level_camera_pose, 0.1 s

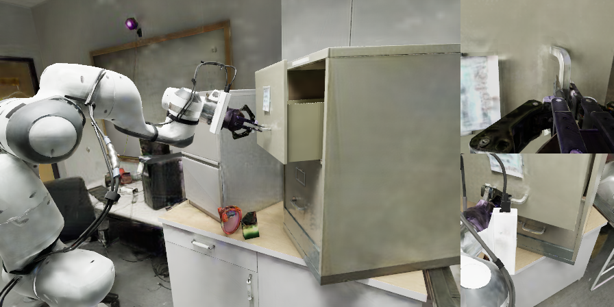R 99 124 896, 92 36 12, -36 93 -5, 11. Camera 659, -1 23 97, 100 5 0
R525531474592536512464593495011

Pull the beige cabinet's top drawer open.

R505531471592538512463593495000
